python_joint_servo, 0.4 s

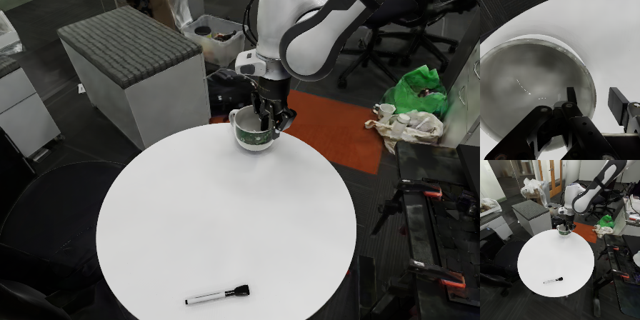R joints -40 28 20 -122 -12 147 -65, 537 -189 85, 1 3 -100, -78 62 2, 39. Camera 468 417 610, 17 -67 -72, -97 -23 -2
arm.servo_j([-0.701, 0.481, 0.345, -2.131, -0.209, 2.567, -1.135])
arm.gripper.move(0.039)

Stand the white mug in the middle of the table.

arm.servo_j([-0.659, 0.504, 0.304, -2.116, -0.260, 2.579, -1.080])
arm.gripper.move(0.040)
